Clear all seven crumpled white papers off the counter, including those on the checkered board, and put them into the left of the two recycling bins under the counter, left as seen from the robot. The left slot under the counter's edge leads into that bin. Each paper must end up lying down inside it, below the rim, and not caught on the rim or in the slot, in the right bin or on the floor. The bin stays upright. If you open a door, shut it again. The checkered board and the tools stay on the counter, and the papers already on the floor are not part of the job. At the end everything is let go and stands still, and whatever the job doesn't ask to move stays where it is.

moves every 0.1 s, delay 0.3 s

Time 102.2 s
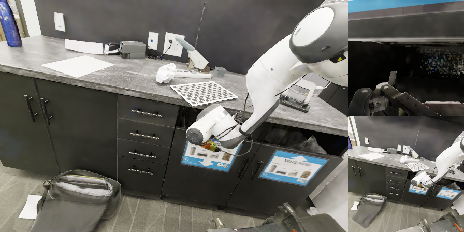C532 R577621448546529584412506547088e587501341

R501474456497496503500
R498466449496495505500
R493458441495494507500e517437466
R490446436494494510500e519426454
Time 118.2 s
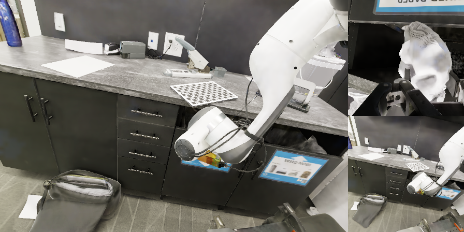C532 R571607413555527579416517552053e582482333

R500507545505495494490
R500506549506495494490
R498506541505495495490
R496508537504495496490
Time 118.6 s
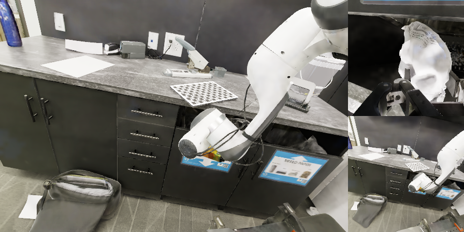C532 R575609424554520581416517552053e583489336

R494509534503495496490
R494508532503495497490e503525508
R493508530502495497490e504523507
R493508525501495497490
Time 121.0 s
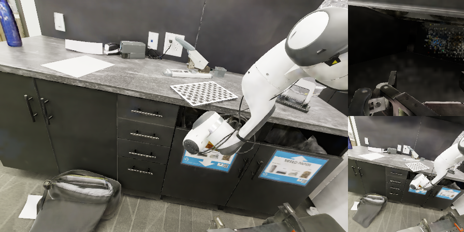C532 R578612448550508587414516548088e585505341

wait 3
R498499484
R497499469
R496498456
R495494447
R495489443
R496486442
R497483441e504476494
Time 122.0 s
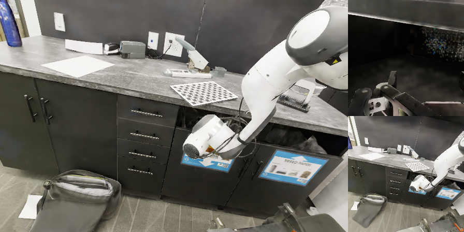C532 R578615442549509587413518547088e585504341

R498482440502503501500e506477494
R500482441502503501500
R501481441501503501500
R502479442501503501500
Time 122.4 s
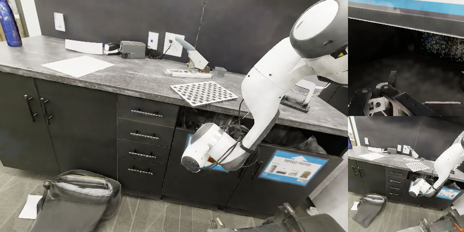C532 R575615428548509588413518546088e585501340

R501477445501503501500e509481494
R503478457502503501500e513485496
R505479463502503501500
R507481468502503500500
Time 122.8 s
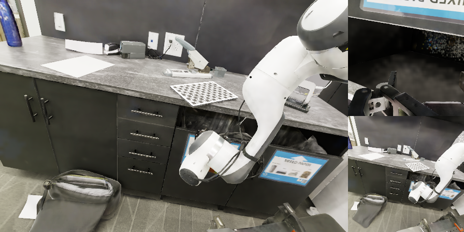C532 R572614414548509587413518546088e586498340

R505481471
R504482473e515494498
R504482476502502501500e518496498
R505484479501503501500
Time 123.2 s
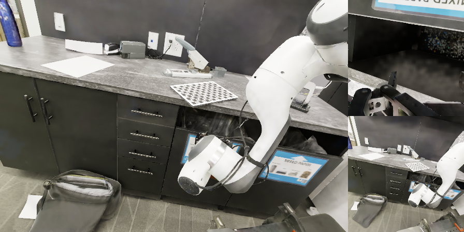C532 R571612404548509587413518546088e588496339

R505487482
R504488484
R502489484e517505501
R502489484e519507501
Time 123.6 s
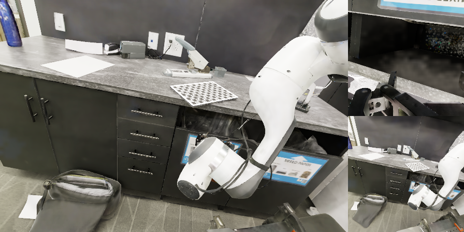C532 R571609399549510587413516547088e591496339

R503491487
R505494490
R504494492
R502494494
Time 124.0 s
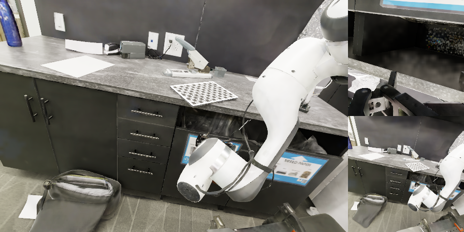C532 R570607396549509587413516547088e594496339

R501495495
R501497497
R501498498
hold
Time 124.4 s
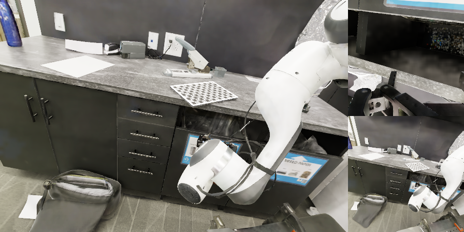C532 R571606395550509586414516548088e596497339

hold
hold
hold
hold
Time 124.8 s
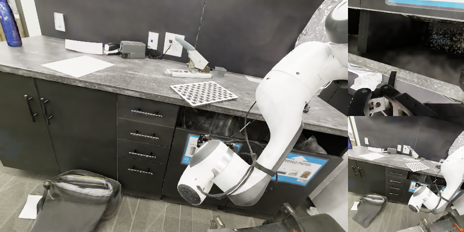C532 R571606394550508586414516548088e597497339

hold
hold
hold
hold
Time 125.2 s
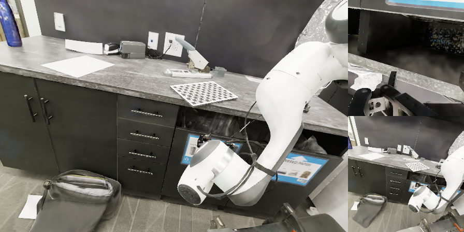C532 R571606394550508586414516548088e597497339

hold
hold
hold
hold
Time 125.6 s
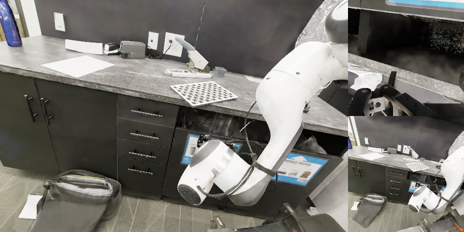C532 R571606394550508586414516548088e597497339

hold
hold
hold
hold
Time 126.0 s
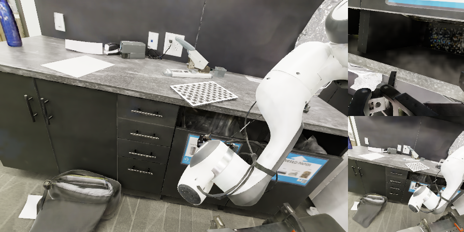C532 R571606394550508586414516548088e597497339

done
